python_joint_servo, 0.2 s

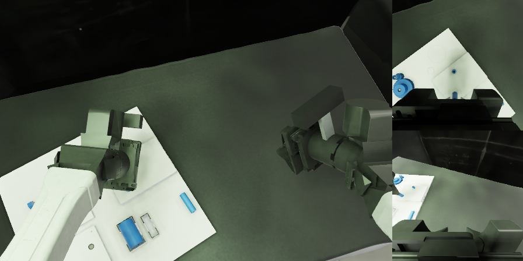R joints -13 73 49 -21 -25 -23, 331 -268 134, 72 27 -64, 35 -94 0, 48. L joints -23 112 86 -43 1 0, 379 86 63, 32 -15 -94, -40 -92 1, 27. Camera 140 -7 754, 41 -12 -90, -29 -96 0
right.servo_j([-0.227, 1.270, 0.855, -0.373, -0.437, -0.395])
right.gripper.move(0.048)
left.servo_j([-0.403, 1.963, 1.499, -0.742, 0.017, 0.001])
left.gripper.move(0.027)

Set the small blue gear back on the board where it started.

right.gripper.move(0.047)
left.servo_j([-0.376, 1.891, 1.508, -0.755, 0.009, 0.003])
